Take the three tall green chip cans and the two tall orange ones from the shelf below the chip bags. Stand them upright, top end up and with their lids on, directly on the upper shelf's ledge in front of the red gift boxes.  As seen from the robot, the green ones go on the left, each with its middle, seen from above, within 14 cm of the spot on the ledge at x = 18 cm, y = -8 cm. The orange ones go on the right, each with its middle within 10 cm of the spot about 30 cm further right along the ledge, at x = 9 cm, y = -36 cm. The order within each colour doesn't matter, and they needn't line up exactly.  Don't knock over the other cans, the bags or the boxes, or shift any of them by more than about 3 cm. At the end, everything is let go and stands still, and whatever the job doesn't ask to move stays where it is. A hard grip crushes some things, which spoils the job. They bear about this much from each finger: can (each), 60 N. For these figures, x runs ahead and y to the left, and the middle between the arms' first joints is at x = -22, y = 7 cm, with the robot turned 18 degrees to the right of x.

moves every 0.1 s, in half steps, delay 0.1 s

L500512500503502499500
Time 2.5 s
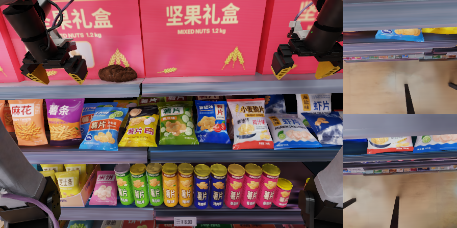C523 R582529373503588547600499495093 L422532378499588547600502499093

L502524501507506500500
L502552504515514498500
L503560507529522499500
L504576512543528496500
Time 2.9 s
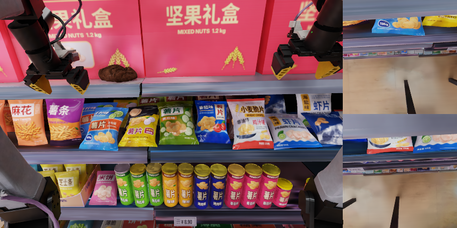C523 R582529373503588547600499495093 L421543375501590544600501496093

L508582524554536494500
L510590537558540492500
L509590546562544492500
L508584550562546492500
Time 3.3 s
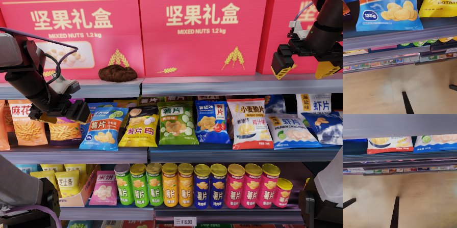C523 R582529373503588547600499495093 L421567372512583555599496484093

L509578549565546491500
L507566549564544493500
L506564546561540494500
L503560544555538495500
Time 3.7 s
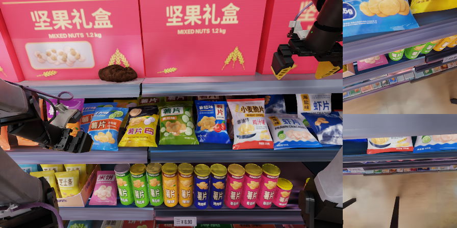C523 R582529373503588547600499495093 L422587374527571565595491470093

L501556539553534496500
L497550538552532497500
L495550535550530499500
L494556532550528499500
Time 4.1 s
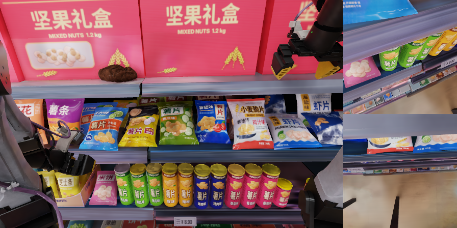C523 R582529373503588547600499495093 L422604375539561569590488459093

L491564530549528498500
L491580530550528496500
L486588534553528496500
L481588556556526498500
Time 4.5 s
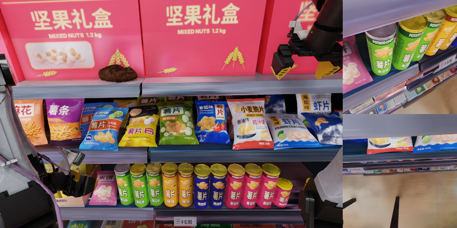C523 R582529373503588547600499495093 L422624375550551570585484450093

L478584571555524499500
L489562573550520499500
L499544568541516495500
L511524557531512492500
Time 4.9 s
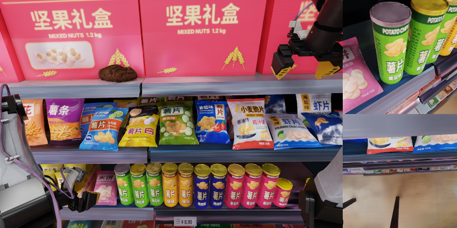C523 R582529373503588547600499495093 L417641384554538575582495443093

L515518547524510489500
L513512539517508487500
L511512531513508487500
L512502519510508488500
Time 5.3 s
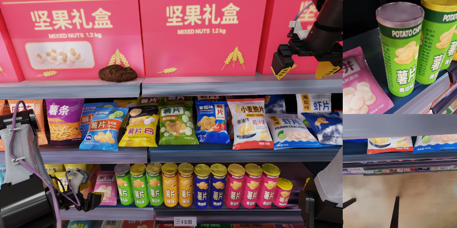C523 R582529373503588547600499495093 L417646392556532577581499441093

L515496507506508490500
L518492497505508489500
L518494495504508490500
L518496495504508490500
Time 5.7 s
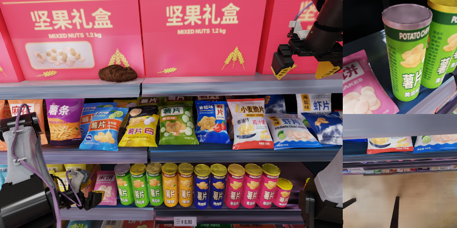C523 R582529373503588547600499495093 L417646394556530578581500442093

L519496493502508489500
L516498494501508491500
L511498498502506494500
L504498500
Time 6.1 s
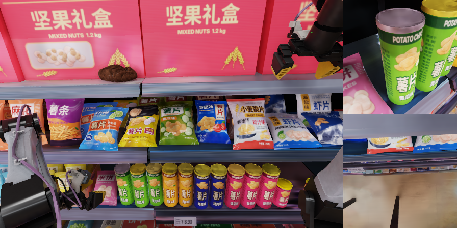C523 R582529373503588547600499495093 L419646393559527576579498439093

hold
hold
hold
hold
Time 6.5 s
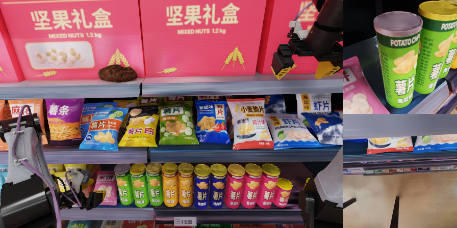C523 R582529373503588547600499495093 L419645393560526576579497438093

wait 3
L501516513501500498500
L504530527502504497500
L508536548505508496500
L510530563508510495500
L516516567508512495500
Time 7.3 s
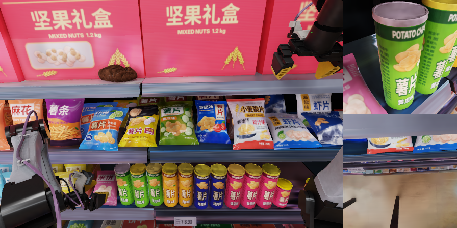C523 R582529373503588547600499495093 L421652399563524573576496435093

L525508565508512495500
L532500554505512496500
L537500547502512497500
L536498540502510497500
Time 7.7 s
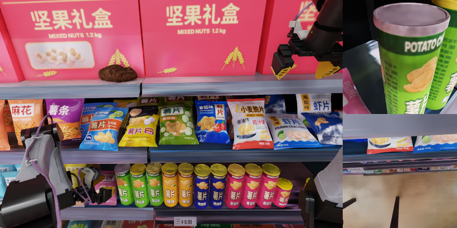C523 R582529373503588547600499495093 L426654408570521569570497429093

L536500537501508498500
L533504530
L531504529500502500500
L526504531501500503500
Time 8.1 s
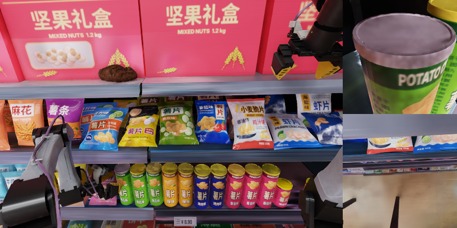C523 R582529373503588547600499495093 L433654412575519563565495424093

L520504532
L516504531504496505500
L513508527504494505500
L505506522504494505500
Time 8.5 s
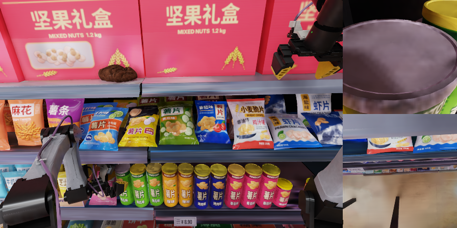C523 R582529373503588547600499495093 L439655415577519560562494422093

L495502518504492505500
L488498519506492506500
L487498517506490506500
L485498516506490506500
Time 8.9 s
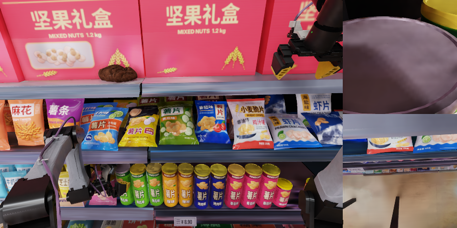C523 R582529373503588547600499495093 L440655415578519560562493422093

L486498515506492506500
L490498512506494506500
L492498509505494503500
L494498506
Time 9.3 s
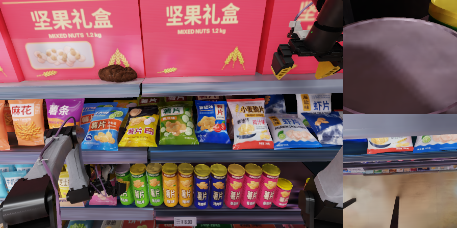C523 R582529373503588547600499495093 L439655417575520563564496424093

L496498502
hold
hold
hold
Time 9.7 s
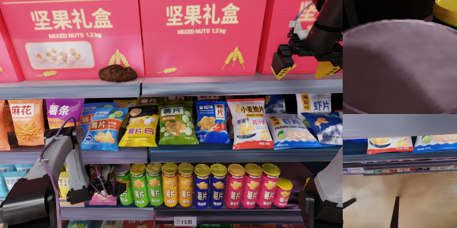C523 R582529373503588547600499495093 L438655417575519564565498424093

hold
L501500498498502499494
L500500500498502499494
L501500498498502499488
L501500498498502499488
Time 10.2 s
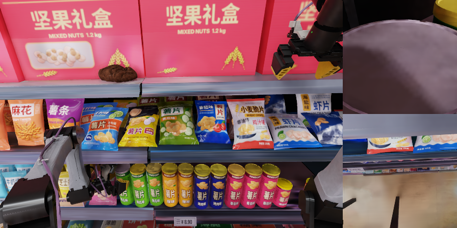C523 R582529373503588547600499495093 L438655417575519564565497424083

L501502498498502499488
L501500498498502499488
L501500498498502499488
L504502498498502499488
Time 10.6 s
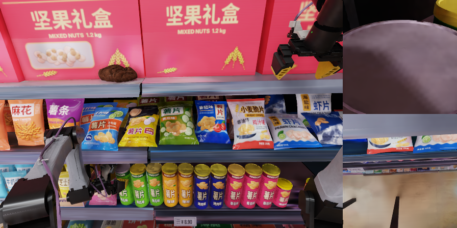C523 R582529373503588547600499495093 L438655417575519564565498424068

L504502498498502499488
L501502498498502499494
L501502498497500501494
L499490497499502497494
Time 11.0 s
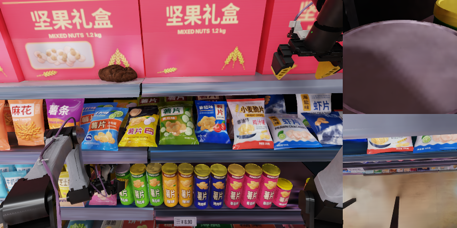C523 R582529373503588547600499495093 L438655417575519563565497424068

L499480494500500496504
L495476478
L494472461499502497500
L490470437501504498500
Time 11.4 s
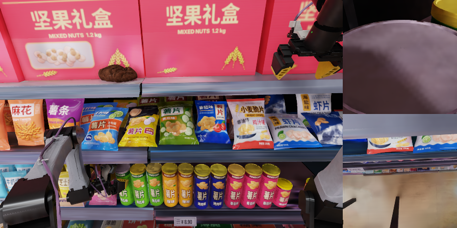C523 R582529373503588547600499495093 L439655415575519563565497424068

L486468422502504501500
L467468403502498504500
L451466391503492507500
L435462390505484510500
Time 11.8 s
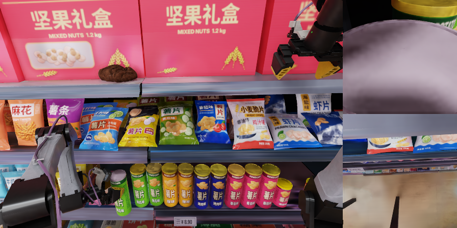C523 R582529373503588547600499495093 L435654398573523564567491426068

L427456399509480513500
L441436425511486516500
L457418444513492517500
L485380464514500516500
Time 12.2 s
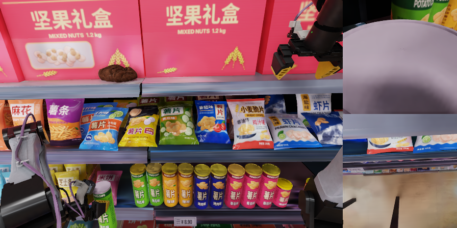C523 R582529373503588547600499495093 L424650382562530572577490437068

L504356472510502514500
L526336481509504508500
L533328490507502504500
L537330498506502502500
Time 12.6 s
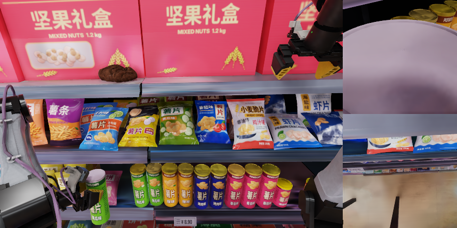C523 R582529373503588547600499495093 L426626379561530573577498437068

L545330500
L545336500
L547342497495498492500
L552350493492494490500
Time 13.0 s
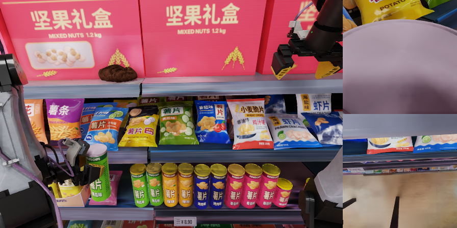C523 R582529373503588547600499495093 L433597380562527573575505434068

L558360487487494487500
L565368484482492484500
L562372488479488484500
L560366498483484487500
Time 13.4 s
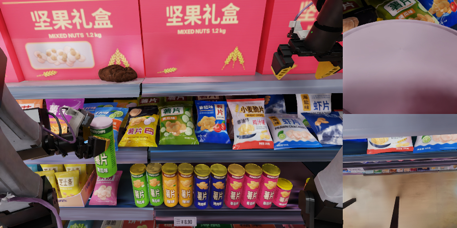C523 R582529373503588547600499495093 L444573378565524572573504432068

L558354506488482490500
L560352510492478490500
L559352512496474491500
L559348512501472491500
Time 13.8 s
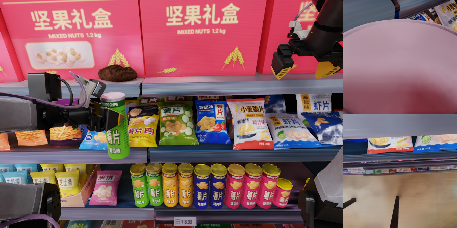C523 R582529373503588547600499495093 L459551377567526570573498431068

L557340515507468493500
L555328518512466493500
L554322520515464491500
L549322524516462489500
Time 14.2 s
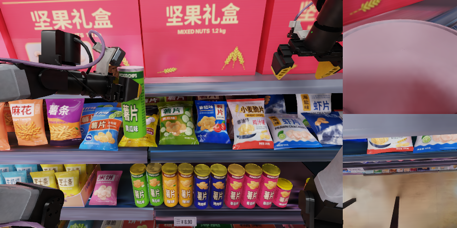C523 R582529373503588547600499495093 L475529376565526571574498433068

L546322525516462489500
L548320526517462487500
L549312524521462485500
L557320537522464483500
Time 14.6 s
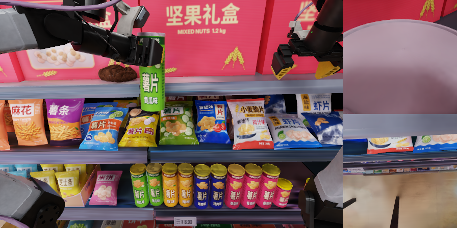C523 R582529373503588547600499495093 L491508377561527575578500437068

L562332551521466482500
L569364577518468483500
L576390593516470482500
L572422603515476484500
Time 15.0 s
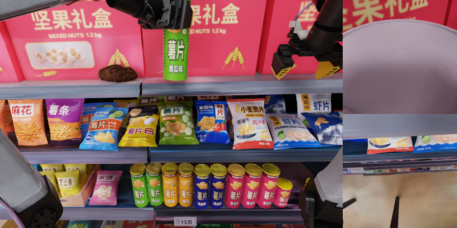C523 R582529373503588547600499495093 L508493388555524580582502443068

L570440606515480484500
L559446597516484482500
L552444590517486480500
L536444577518486479500
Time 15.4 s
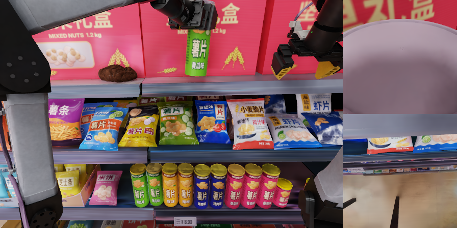C523 R582529373503588547600499495093 L525497403553527581583503445068

L524446570519486477500
L507460552518488479500
L500466538519488477500
L491464525521490475500
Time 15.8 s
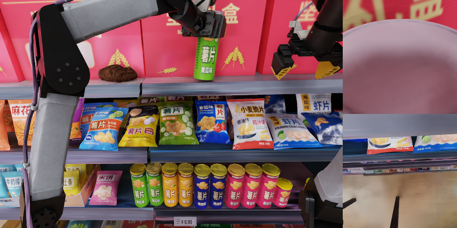C523 R582529373503588547600499495093 L530502411551528581584504446068

L490468520521490475500
L482480510513490483500
L481494507506490487500
L481504507501490491500
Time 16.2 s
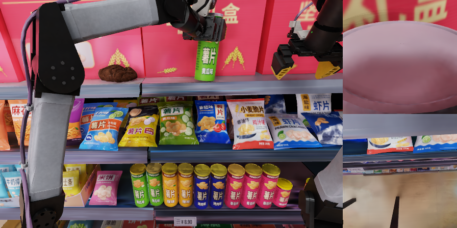C523 R582529373503588547600499495093 L530502412552522583585502447068

L481514507499490494500
L484512506498492496500
L486512508498492496500
L486512508497492498500
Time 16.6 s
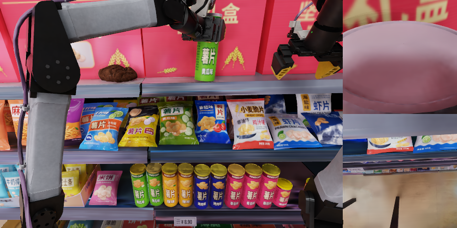C523 R582529373503588547600499495093 L530502412552520583585501447068

L486512508497492498500
L486512508497492498500
L486512508497492498500
L488512507498492499500
L491510506497494501500
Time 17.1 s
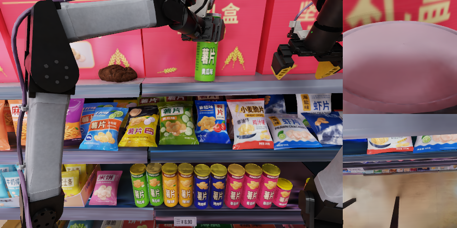C523 R582529373503588547600499495093 L529502412551520584585499448068

L494510506
L494510506
L495510504
L497510505
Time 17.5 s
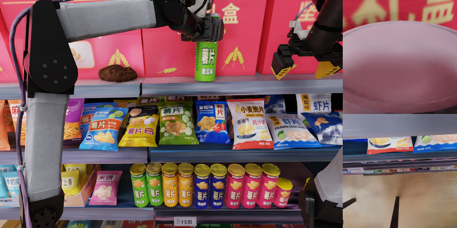C523 R582529373503588547600499495093 L529502412551520584586498449068

L497510505
L498510503
L498510503
L498510503
L498510503
L498508503
L498508503
L498508503
L498506503
L498506503
L498504503
L498504503501498503525
L498504503501498503525
L504490500504502498515
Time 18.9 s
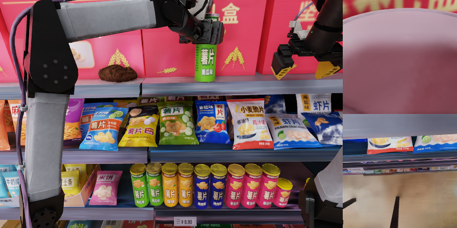C523 R582529373503588547600499495093 L527508414546527585588502452091

L513460491510506488500
L508448477512506484500
L499448464511506483500
L485448445511506483500
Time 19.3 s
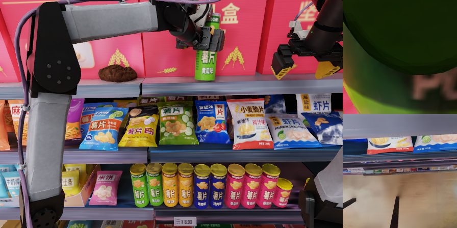C523 R582529373503588547600499495093 L527512414545530584588503452092

L470432429513506483500
L455410400517504477500
L444396384519504474500
L428408367516502475500
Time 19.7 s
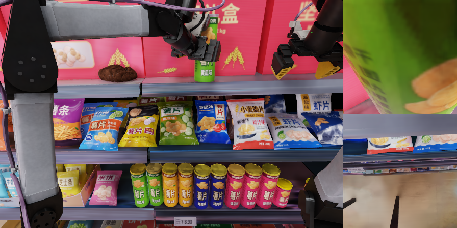C523 R582529373503588547600499495093 L520517403545535582587506451092

L416426364513502475500
L401462380510502478500
L392494401506502480500
L390528435503502481500
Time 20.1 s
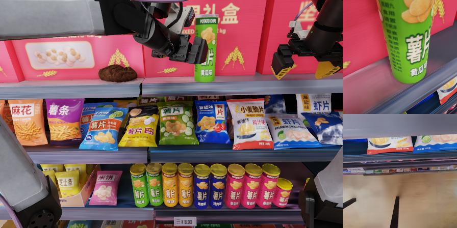C523 R582529373503588547600499495093 L505518383546534582586506449092

L394546461503506481500
L396556484503508481500
L409554490507514478500
L422546488510522478500
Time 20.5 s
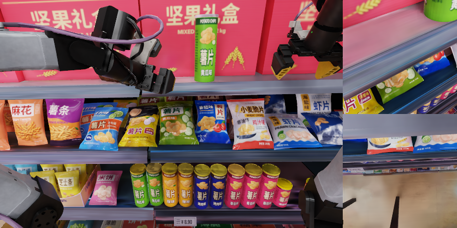C523 R582529373503588547600499495093 L482538380540542581589505454092

L429542485514526478500
L435540487517530480500
L439542487519532481500
L443544490522534483500
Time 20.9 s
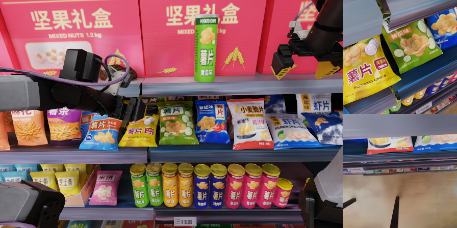C523 R582529373503588547600499495093 L462558379540547578589498455092

L447546490525536487500
L455550493528540489500
L460554496531542492500
L467566503532542494500
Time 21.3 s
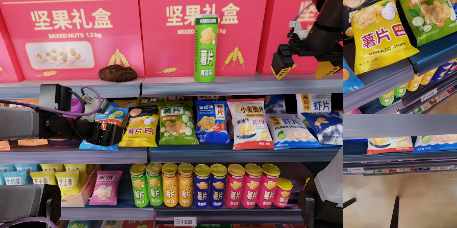C523 R582529373503588547600499495093 L446577378545548575588492453092

L469576504533542497500
L476570511540540500500
L474564519547538501500
L478562527552536504500
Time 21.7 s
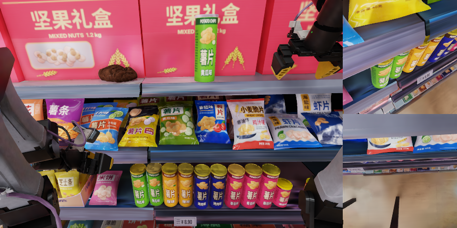C523 R582529373503588547600499495093 L438602374555551567582481447092

L475564532555534507500
L473572542556532509500
L467580552556528509500
L473586566553526506500
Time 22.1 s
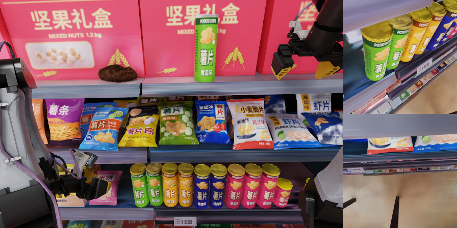C523 R582529373503588547600499495093 L434624374562546564577482438092

L482586574549524501500
L492566583544520497500
L500544585541516495500
L510520577534514491500
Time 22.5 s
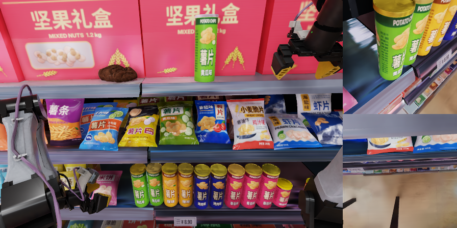C523 R582529373503588547600499495093 L429643383564540566574493433092

L516510572527512487500
L516500557521510485500
L515496547519510486500
L517486530516510486500
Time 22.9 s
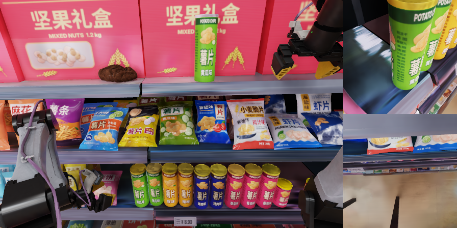C523 R582529373503588547600499495093 L430650392565534568573497431092

L516478520513510487500
L518474509512512489500
L517474506511512490500
L517476506511512490500
